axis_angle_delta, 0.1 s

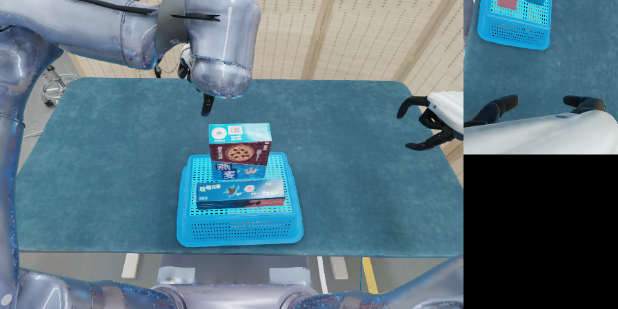R 366 -357 290, 23 46 -86, 94 12 32, 58, tips -6 90 125, -17 137 142, -21 81 86, -34 82 69, -52 82 66. L 396 70 325, -14 5 -99, 99 8 -13, 61, tips -6 86 128, 8 136 145, 16 75 90, 28 82 72, 46 81 66. Camera -4 -2 704, 58 2 -82, 4 -100 0

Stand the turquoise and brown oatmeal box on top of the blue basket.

right position: 0.0 0.0 0.0; rotation: 0.78 0.61 0.17 0.1; gripper: 6.5; thumb: 0.0 0.0 0.0; index: 0.0 0.0 0.0
left position: 0.3 3.7 0.1; rotation: 0.39 0.02 0.92 0.5; gripper: 6.7; thumb: 0.0 0.1 -0.1; index: 0.0 0.0 0.0
